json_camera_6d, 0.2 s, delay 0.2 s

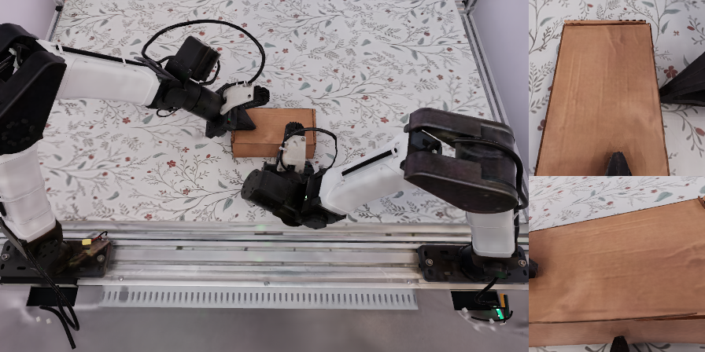R 33 -42 830, -12 -58 81, 97 9 21, 0. L -31 -106 819, 73 31 61, -2 90 -43, 0. Camera 750, 2 -45 -90
{"right": {"position": [0.033, -0.042, 0.830], "rotation": [0.196, -0.812, -0.550, 0.973, 0.090, 0.213], "gripper": 0.000}, "left": {"position": [-0.031, -0.106, 0.819], "rotation": [0.680, -0.308, -0.666, -0.017, 0.901, -0.435], "gripper": 0.000}}

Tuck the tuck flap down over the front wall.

{"right": {"position": [0.033, -0.046, 0.832], "rotation": [0.199, -0.810, -0.552, 0.973, 0.097, 0.208], "gripper": 0.000}, "left": {"position": [-0.032, -0.104, 0.821], "rotation": [0.688, -0.313, -0.655, -0.017, 0.895, -0.446], "gripper": 0.000}}
